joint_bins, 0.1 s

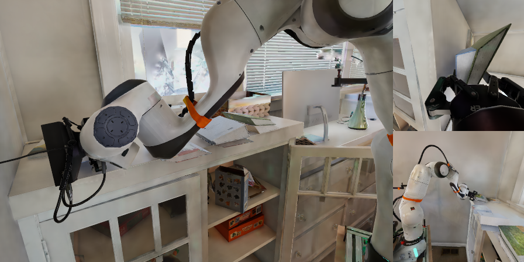R joints 19 20 7 -106 -99 137 -151, 740 221 60, 88 -31 -37, 35 -12 93, 76. Camera 127 547 277, 55 -79 -27, -82 -57 -3

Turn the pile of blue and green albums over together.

129 123 131 120 128 124 132 226
